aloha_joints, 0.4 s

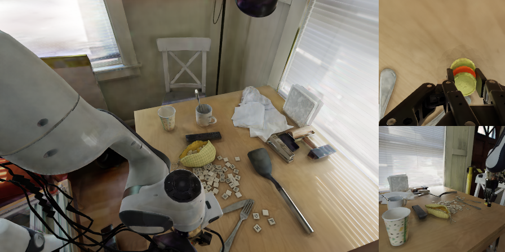R joints -4 18 -18 -144 10 162 -66, 423 -187 37, 0 -2 -100, -60 80 -2, 31. Camera 356 -335 705, 35 62 -71, 86 -51 -3
[-0.067, 0.307, -0.307, -2.519, 0.180, 2.823, -1.159, 0.35]

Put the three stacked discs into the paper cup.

[0.159, 0.080, -0.302, -2.524, 0.017, 2.603, -0.685, 0.00]
